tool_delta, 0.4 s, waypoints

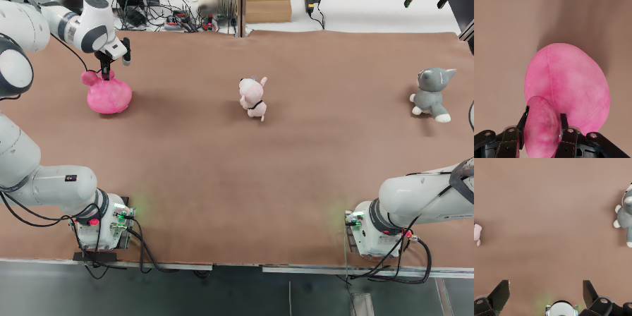R 515 492 666, -1 100 -7, 100 1 -5, 84. L -576 872 768, -37 93 -4, 20 3 -98, 35. Camera 1036, -1 92 39, 100 1 0

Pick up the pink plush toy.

R497473503502503492488 L490501469500500499465
